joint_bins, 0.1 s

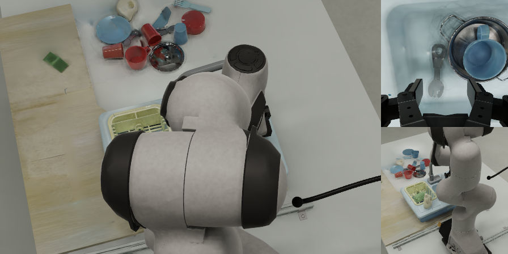R joints -45 -17 22 -168 14 155 103, 311 -156 126, 5 -4 -100, 7 100 -4, 53. Camera -243 109 1294, 45 -12 -88, -26 -96 0

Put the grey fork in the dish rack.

125 131 130 130 126 128 139 159
